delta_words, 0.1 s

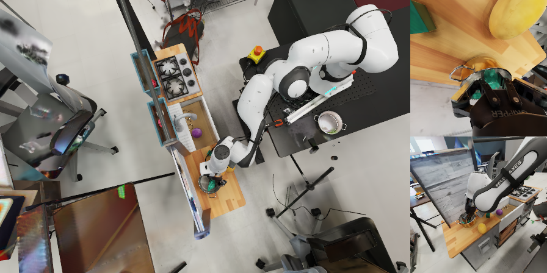R 53 1208 -21, -7 92 -39, 78 -19 -59, 41. Camera 1244, 0 98 20, 100 0 0

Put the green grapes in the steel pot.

R left 3 up 1 near 3 tipaway 1 tipleft 1 close 41
